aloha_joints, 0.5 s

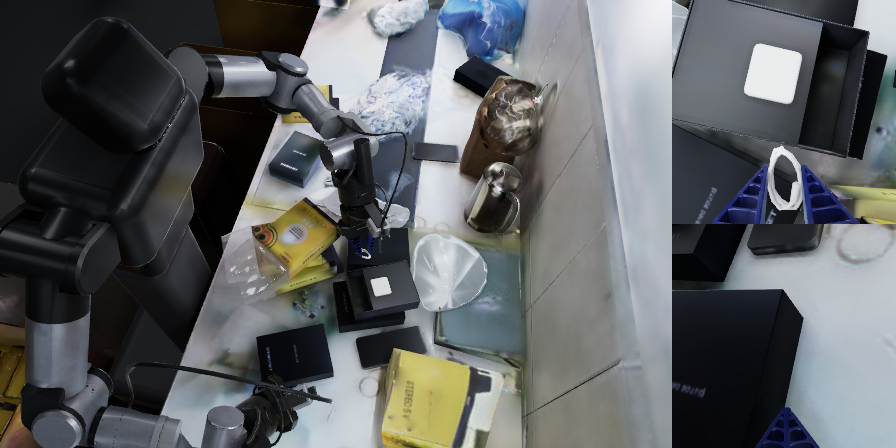R joints -6 -41 7 -88 -84 60 -132, 352 -223 42, 36 65 -67, 59 -72 -37, 0. L joints -48 51 -42 -97 68 64 96, 441 108 145, 26 -43 -86, -79 -61 7, 24. Camera 491 -474 1159, -11 54 -84, 98 21 0
[-0.833, 0.892, -0.726, -1.698, 1.187, 1.125, 1.668, 0.23, -0.100, -0.712, 0.115, -1.533, -1.468, 1.047, -2.310, 0.00]

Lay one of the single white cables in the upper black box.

[-0.893, 0.792, -0.761, -1.644, 1.186, 1.095, 1.785, 0.18, -0.100, -0.712, 0.115, -1.533, -1.468, 1.047, -2.310, 0.00]
